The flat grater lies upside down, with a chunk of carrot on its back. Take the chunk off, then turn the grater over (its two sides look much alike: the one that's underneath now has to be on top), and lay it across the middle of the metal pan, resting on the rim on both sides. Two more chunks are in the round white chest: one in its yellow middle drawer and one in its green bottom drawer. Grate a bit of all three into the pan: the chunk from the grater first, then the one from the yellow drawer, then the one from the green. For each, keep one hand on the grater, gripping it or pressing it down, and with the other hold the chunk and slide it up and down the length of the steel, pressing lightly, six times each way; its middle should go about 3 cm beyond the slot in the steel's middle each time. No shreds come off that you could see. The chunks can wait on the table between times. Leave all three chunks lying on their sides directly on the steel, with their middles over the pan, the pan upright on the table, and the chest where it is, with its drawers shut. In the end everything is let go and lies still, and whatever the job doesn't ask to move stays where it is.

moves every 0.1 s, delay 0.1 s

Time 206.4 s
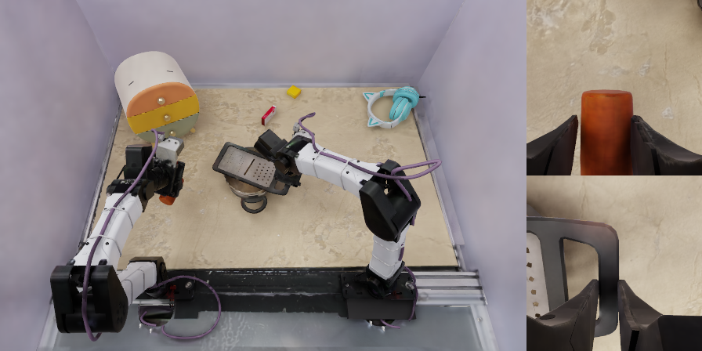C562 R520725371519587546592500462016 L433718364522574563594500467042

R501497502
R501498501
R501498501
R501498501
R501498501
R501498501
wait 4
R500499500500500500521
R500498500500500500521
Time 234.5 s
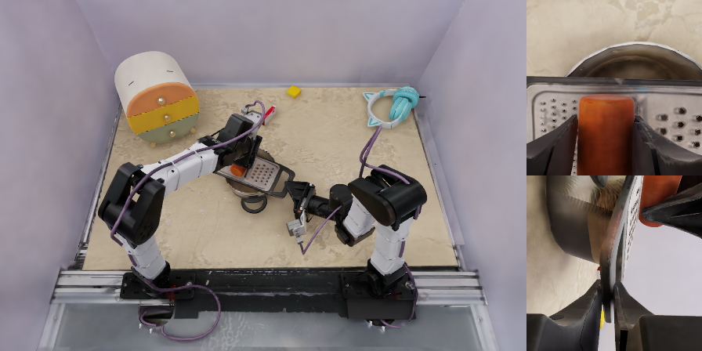C562 R516726366411522539480403510009 L484721389526576560592501460042

L477511493494504506490
L477511493494504506490
L477511493495503506490
L478510492495503506490
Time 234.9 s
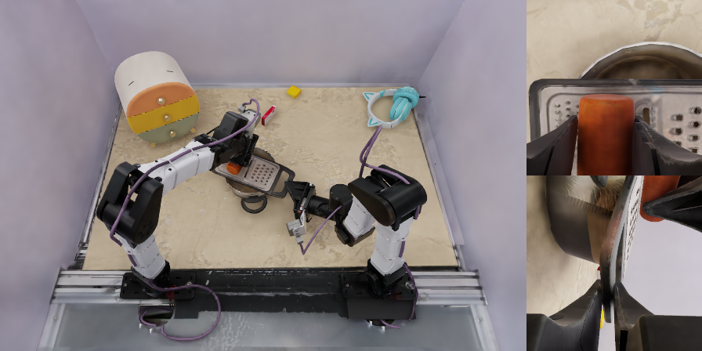C562 R516726366411522539480403510009 L481721391526576560591502458042

L481510491495503506490
L483509491494502506490
L485509490494502505490
L485509490494502505490
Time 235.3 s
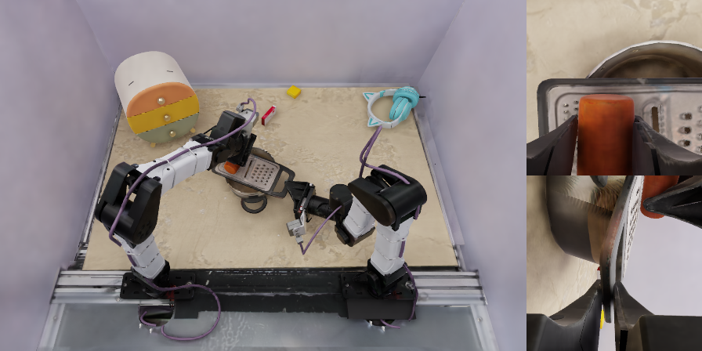C562 R516726366411522539480403510009 L480721391526576560590502457042

L500500500500500500490
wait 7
L499485500
L499470500
L492467487
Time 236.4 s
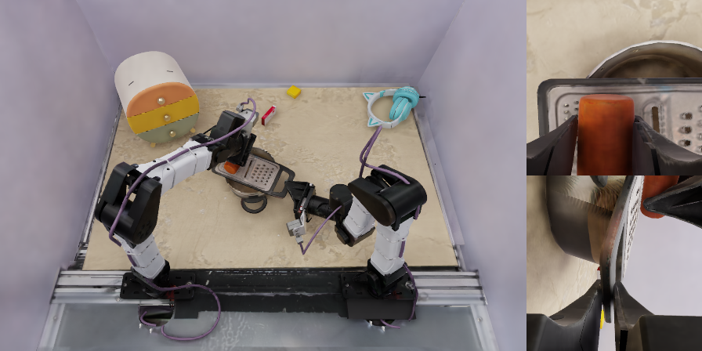C562 R516726366411522539480403510009 L479721391526576559590502457042

L487463476
L486465472503501497490
L483477466502501497490
L481492463
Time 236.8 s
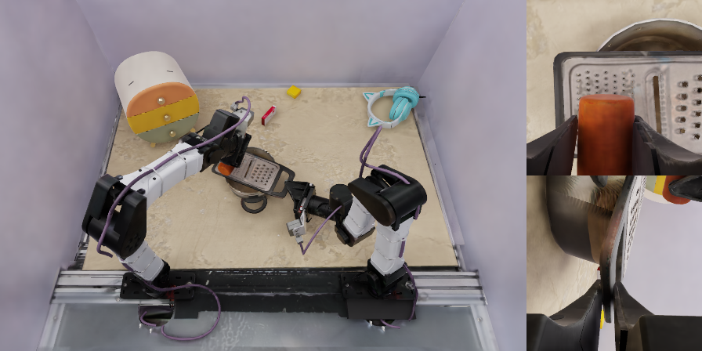C562 R516726366411522539480403510009 L475713385526576560590503457042

L480502460
L481506459
L483505462500502497490
L485506465501502497490
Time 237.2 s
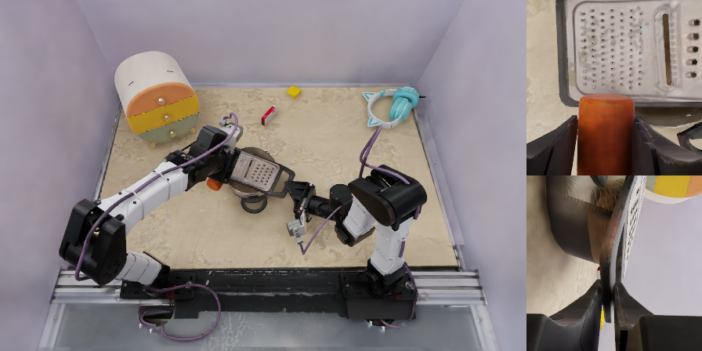C562 R516726366411522539480403510009 L468715372525577558590503457042

L488514471502502496490
L492521476502502496490
L495526481502501496490
L499527489503501495490
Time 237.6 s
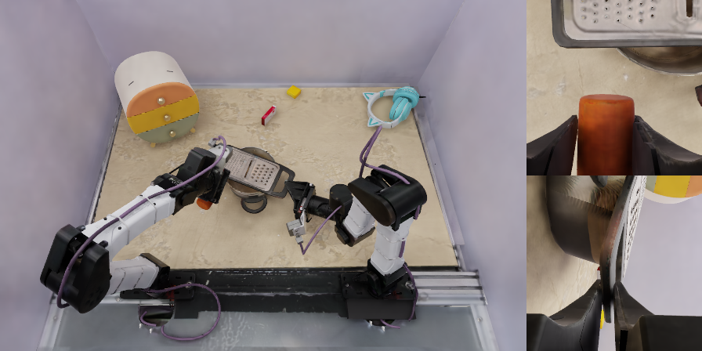C562 R516726366411522539480403510009 L461723360524579557590503457042

L503523497505502494490
L507514503506502494490
L510509507506502494490
L512506510506502494490
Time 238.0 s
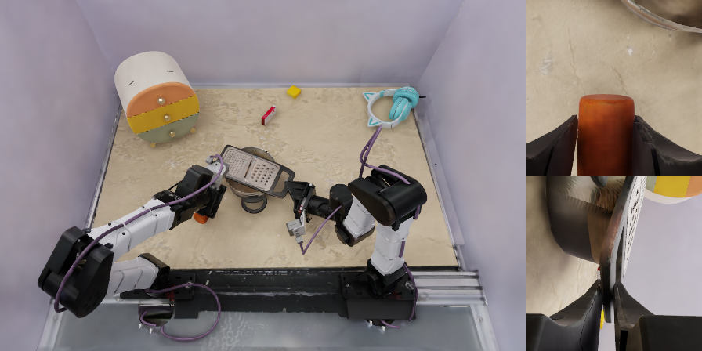C562 R516726366411522539480403510009 L458734355523580556590503457042

L511508509505502494490
L509507507503502495490
L509505507503502495490
L510502508503502495490
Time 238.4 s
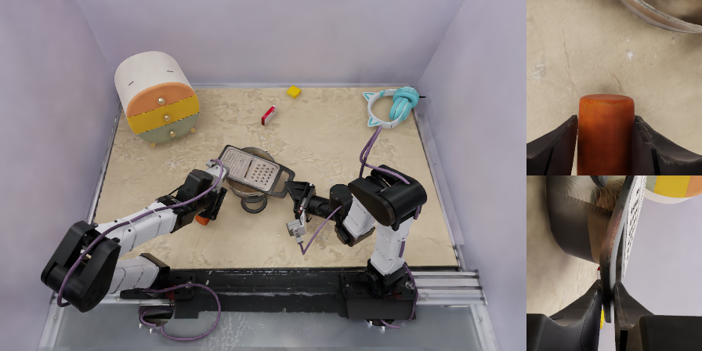C562 R516726366411522539480403510009 L459738356524578557590503457042

L510503507503502496490
L509505505502502496490
L508505505502502496490
L508503505502502496490
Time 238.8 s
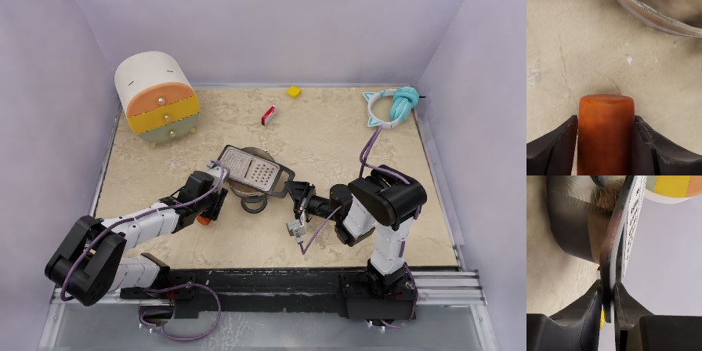C562 R516726366411522539480403510009 L459741356525578558590503457042

L508500505502502496490
L508498505502502496490
L508497504502502497490
L507497503501502497490
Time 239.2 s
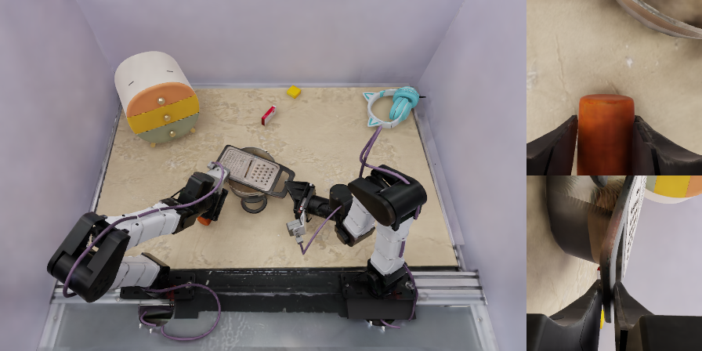C562 R516726366411522539480403510009 L459742357525577558590503457042

L507497503501502497490
L506498503501502497490
L506498502501502498490
L504498501
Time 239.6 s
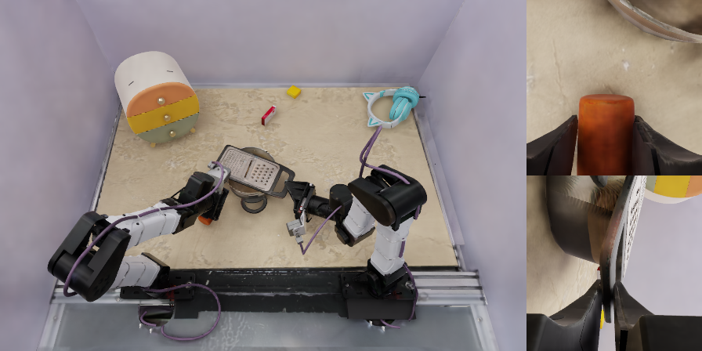C562 R516726366411522539480403510009 L460742357527576559590502457042

L502498501
hold
hold
hold
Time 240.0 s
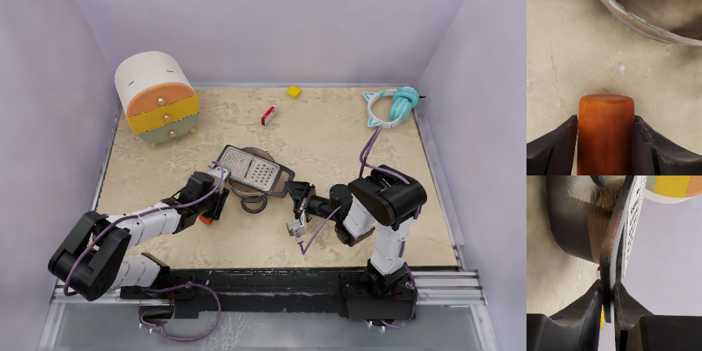C562 R516726366411522539480403510009 L461741357528576559590501456042

L500499501500500500519
L500499501500500500519
L500499501500500500519
hold
hold
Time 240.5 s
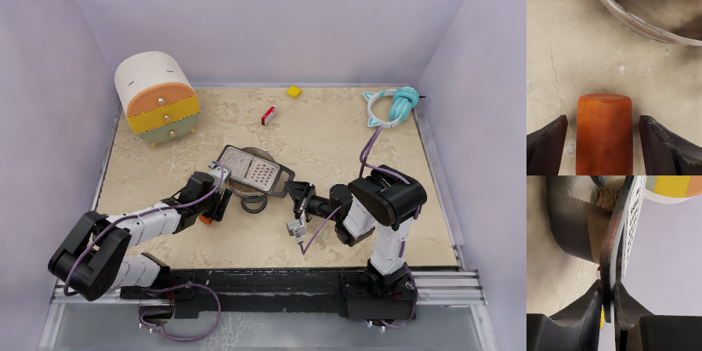C562 R516726366411522539480403510009 L461741357528576559590501456060

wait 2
L500483500
L500467501
L495449509503496500488
L489440515505492500488
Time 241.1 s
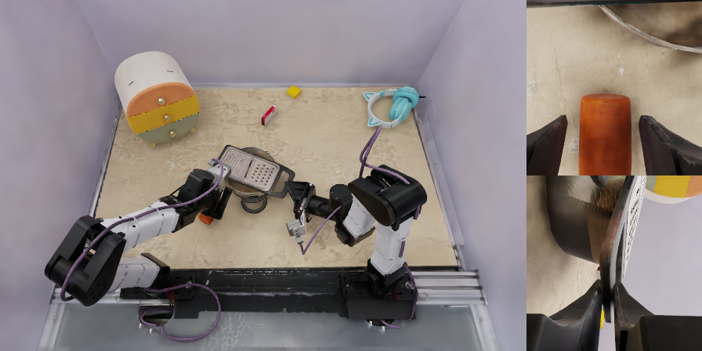C562 R516726366411522539480403510009 L462736359529574560590501456059

L475451523507484502491
L464463530508478503500
L455476539510472504500
L453479548514469503500
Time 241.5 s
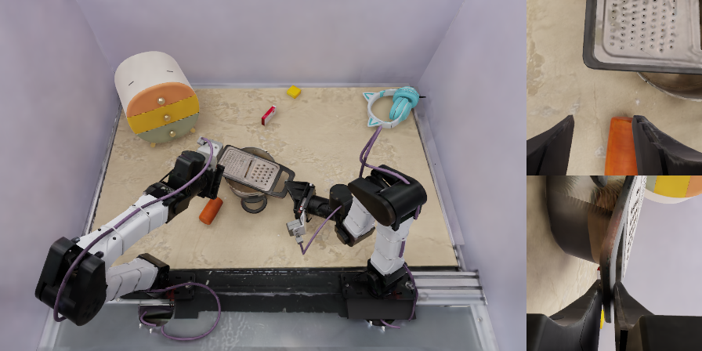C562 R516726366411522539480403510009 L457718368523566571594503466048

L454480556518467502500
L455478563522466501500
L456474567525465500500
L455469570528465499500
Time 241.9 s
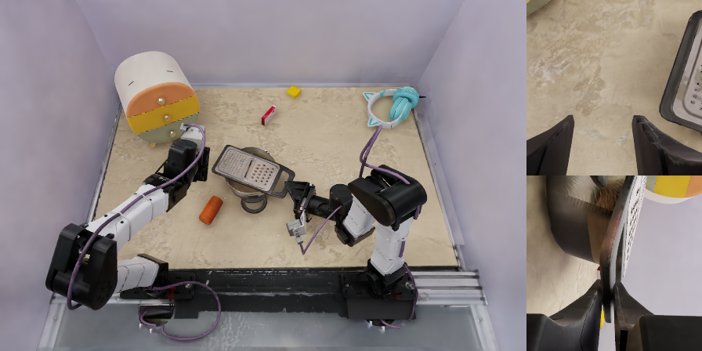C562 R516726366411522539480403510009 L445716381499558581599510494048

L455466569529464498500
L454464567530464498500
L460466556527469498500
L466469544524473498500
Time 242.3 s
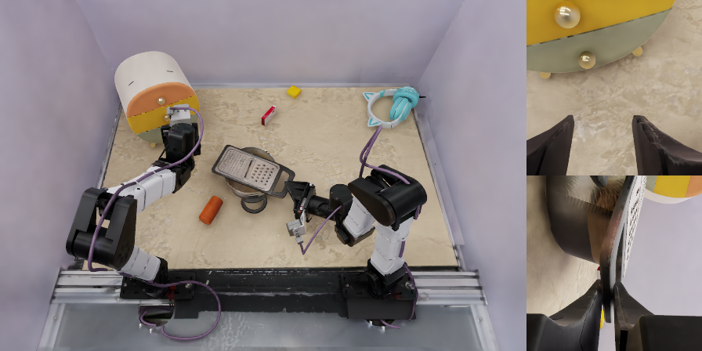C562 R516726366411522539480403510009 L433713401473540587596510525048

L477475526518481498500
L485480514513487498500
L491486505509491498500
L493490502506493498500
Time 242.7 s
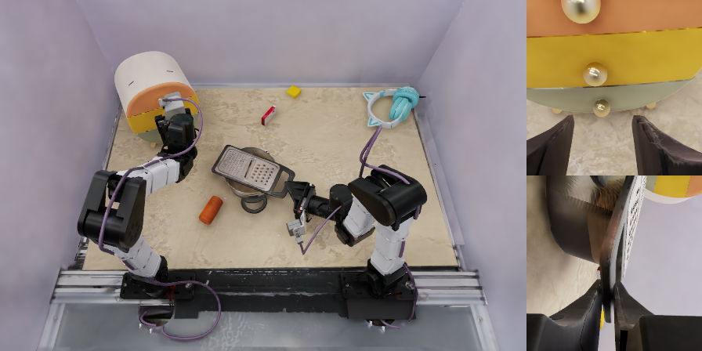C562 R516726366411522539480403510009 L428708409460528587592506540048

L494493501504494498500
L494495501503495498500
L496496501503496499500
L497497501502498499500
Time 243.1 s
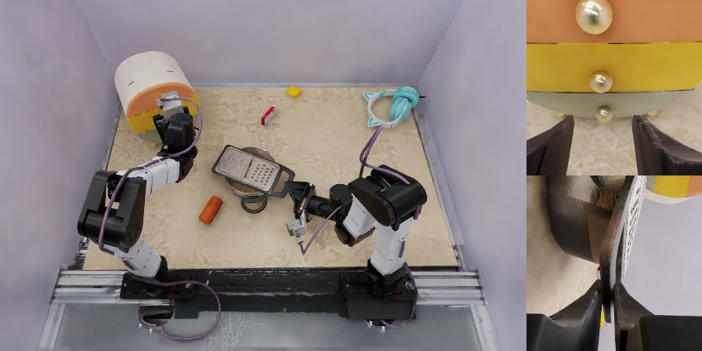C562 R516726366411522539480403510009 L427706409457526587590503543048

L498499501
hold
hold
hold
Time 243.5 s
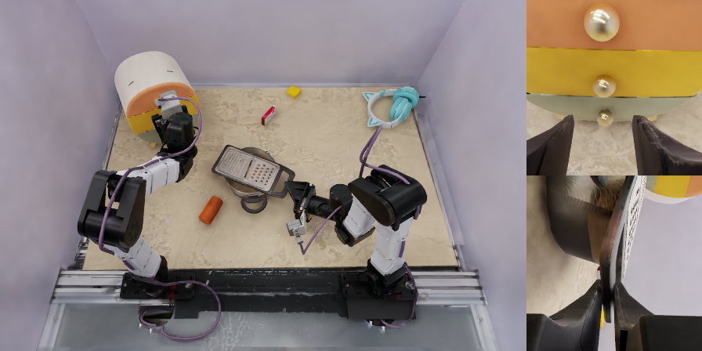C562 R516726366411522539480403510009 L426706409456524586589502545048

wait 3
L495505505499499500500
L489509510500498500500
L486511516
L486510519
L491505521
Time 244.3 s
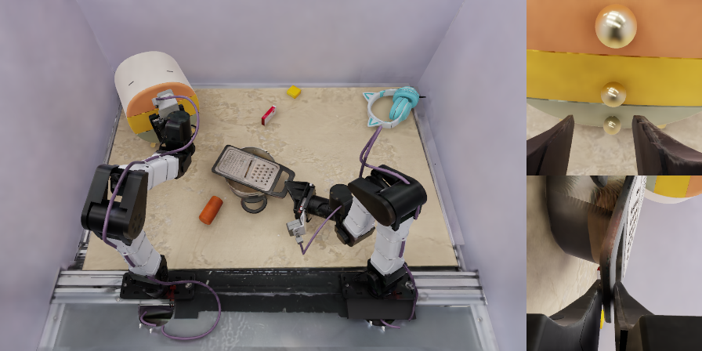C562 R516726366411522539480403510009 L422709412452525584587503549048

L494500522
L499499515501503500500
L502499508500503501500
L504499503500503501500
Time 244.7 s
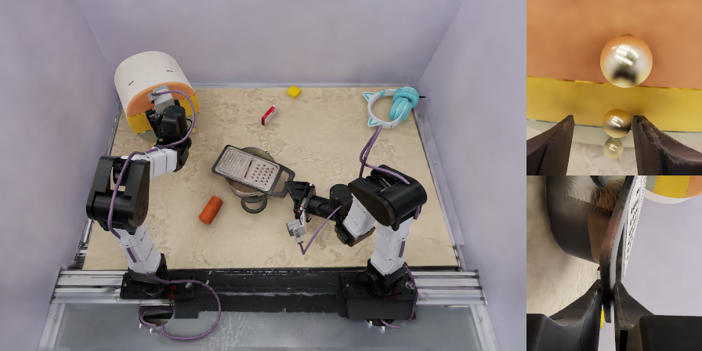C562 R516726366411522539480403510009 L419710417451525584587501550048

L504499502500503501500
L504499502500503501500
L504499502500503501500
L503499502500503501460
L503499502500502501460
L502500501499501501464
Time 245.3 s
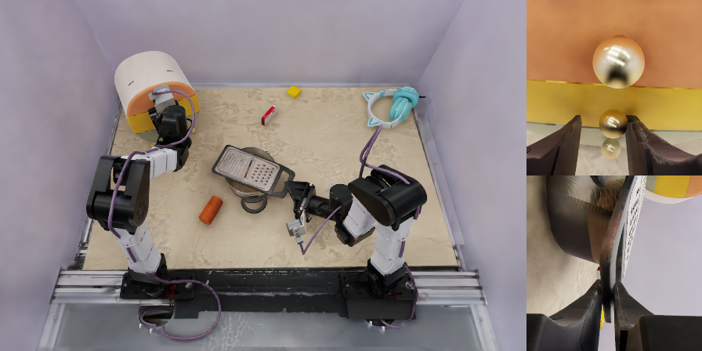C562 R516726366411522539480403510009 L419710418453525585588501548029

L499500499499500501479
L499500499499500501479
L499500500499500501479
L506500488
L512500476
L517501463
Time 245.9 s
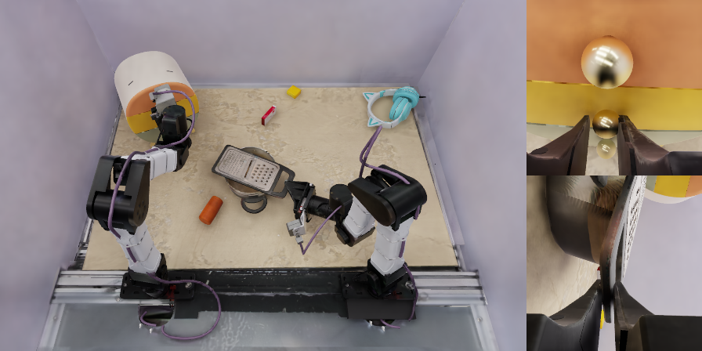C562 R516726366411522539480403510009 L420710418454525585588501547022

L522502452
L518502461
L517503462
L517504462
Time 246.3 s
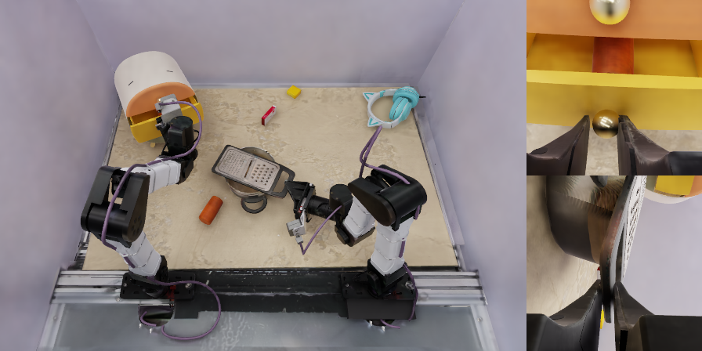C562 R516726366411522539480403510009 L425709408453524585588502547022

L516504464
L516505465
L513505469
L513506469
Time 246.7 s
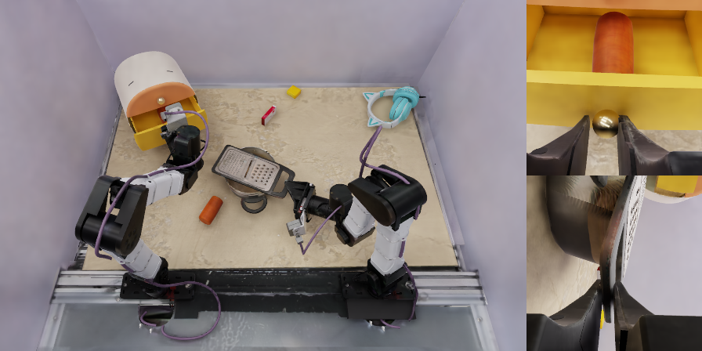C562 R516726366411522539480403510009 L429709401453523585588503548022

L512506470
L509506477
L507507479
L506507481
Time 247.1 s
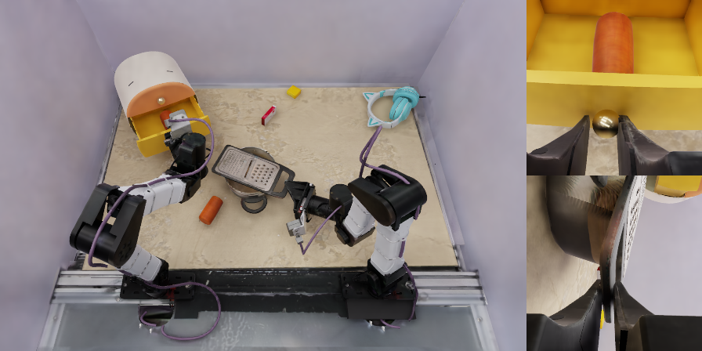C562 R516726366411522539480403510009 L432709395453523585588503548022

L507507480
L507507480
L507507481
L506508481
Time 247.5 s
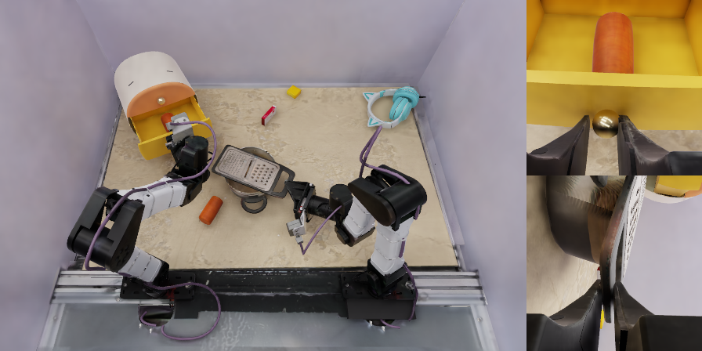C562 R516726366411522539480403510009 L434708393453523585588503548022

L505508483
L504508485
L503508488
L502508489
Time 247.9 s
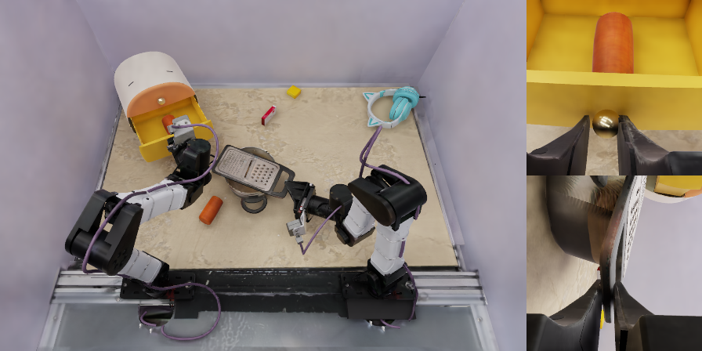C562 R516726366411522539480403510009 L435708391452523585588503548022

L502508489
L502508489
L501507490
L500507494
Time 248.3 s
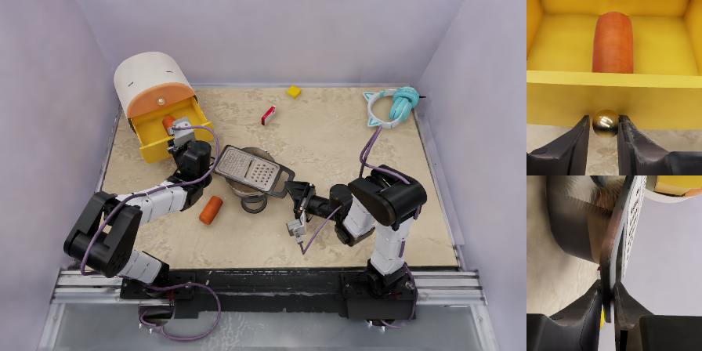C562 R516726366411522539480403510009 L435709389453523585588502548022

L499506497
L499505498
L499504499
L499504499
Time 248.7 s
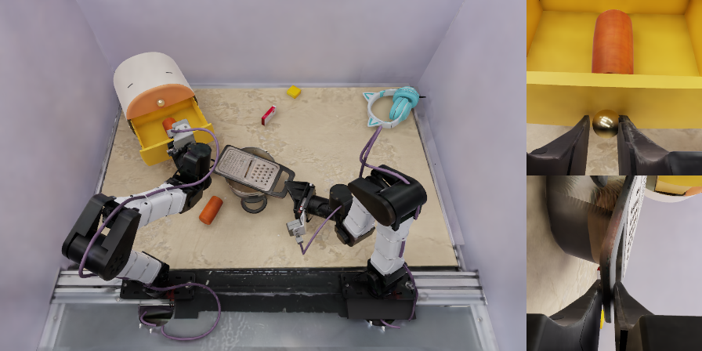C562 R516726366411522539480403510009 L435709388453523585588501548022

L499503499
L499503499
L499503500
L499502500
L499502500
L499502500
L499502500
hold
L499502500
L499502500
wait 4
L500501500499500501524
L500501500500500501524
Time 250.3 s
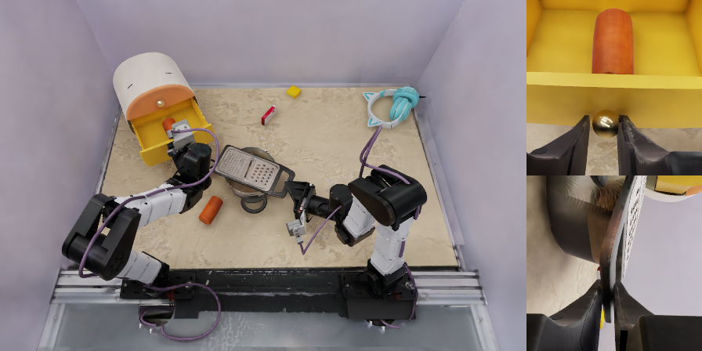C562 R516726366411522539480403510009 L435710388453524585588502548022

L500501500500500500522
L500495501
L500492502504499498500
L500491502504499498500
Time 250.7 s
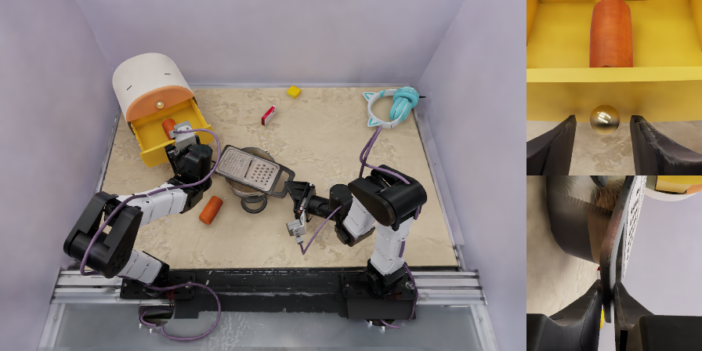C562 R516726366411522539480403510009 L435712388454526585588505547045

L500492502504499498500
L507487489503499498500
L515483476503499498500
L513463475495499494521
L506450480487497492521
L490443500478495490515
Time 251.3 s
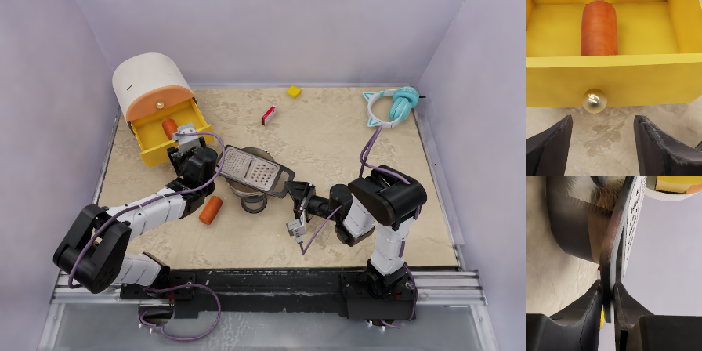C562 R516726366411522539480403510009 L441705383457527586590501544058

L484447512473497488500
L479478513470499491500
L483504510469502494500
L494520499475504497500
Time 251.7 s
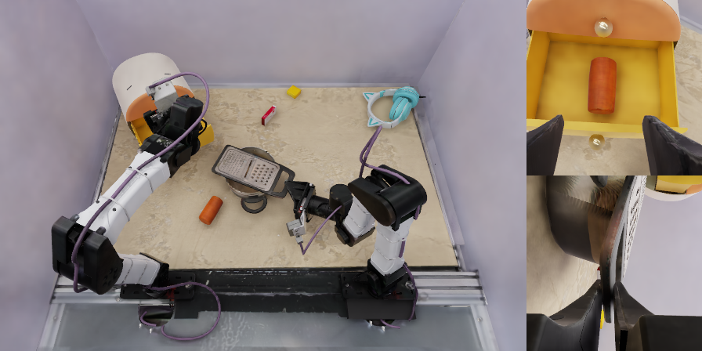C562 R516726366411522539480403510009 L435682391457542580587495550066

L500518494483504498500
L504509492491503498500
L503501496496501498500
L503497499
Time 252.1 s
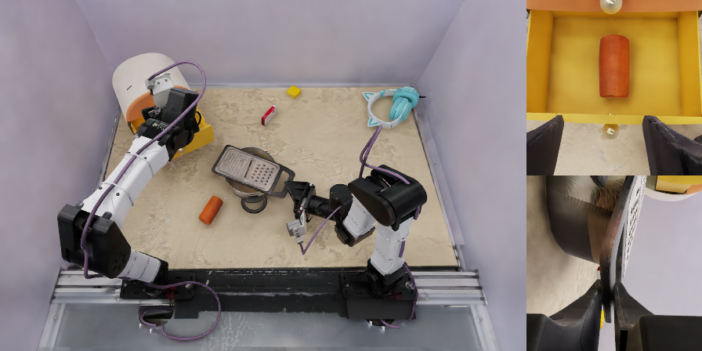C562 R516726366411522539480403510009 L434687391459556572588503547066

L502495501
L501495502
L501498502
hold
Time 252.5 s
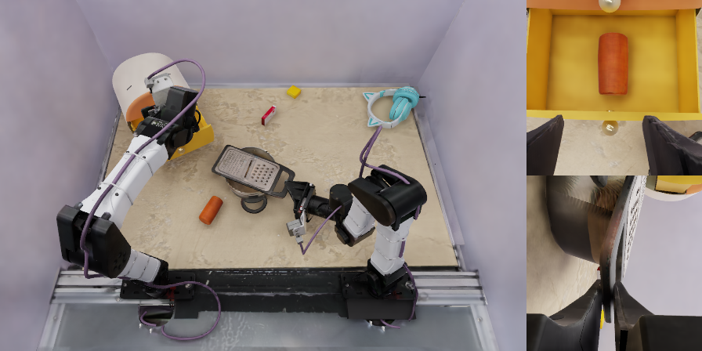C562 R516726366411522539480403510009 L434686390460557572588502547066

hold
hold
hold
L499498500
